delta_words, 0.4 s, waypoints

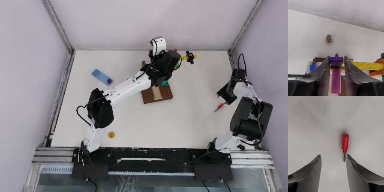R 448 917 497, 25 91 32, 64 10 -76, 41. L 52 695 615, -20 26 95, 97 -9 23, 20. Camera 990, -1 87 49, 100 1 0

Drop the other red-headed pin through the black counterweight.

R right 9 down 5 near 14 tipnear 5 tipright 2 close 1 L right 3 down 1 near 2 tipaway 0 close 20
